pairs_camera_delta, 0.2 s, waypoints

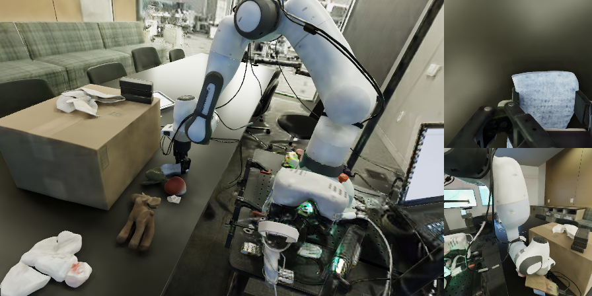R -192 95 1022, -16 83 54, 52 53 -67, 59. Camera 664, 16 -83 -53

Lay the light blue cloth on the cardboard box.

position x=+19 y=-44 z=-13 rotation rx=-0.3 ry=-0.7 rz=-0.5 grip=-40
